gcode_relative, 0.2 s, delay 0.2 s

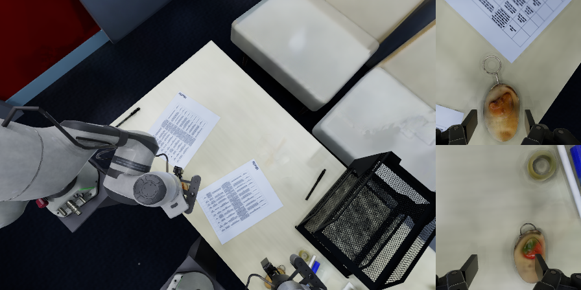R 247 -457 46, 1 0 -100, -15 -99 0, 75. L 232 0 24, 0 0 -100, -90 -44 0, 65. Camera 340 -113 852, 14 12 -98, 67 -75 0

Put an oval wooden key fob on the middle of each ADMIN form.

T1 G91 G1 X-2.6 Y-6.4 Z-0.3 A0.1 B0.0 C0.3 S69.7
T2 G91 G1 X0.0 Y0.0 Z0.0 A0.0 B0.0 C0.0 S65.2
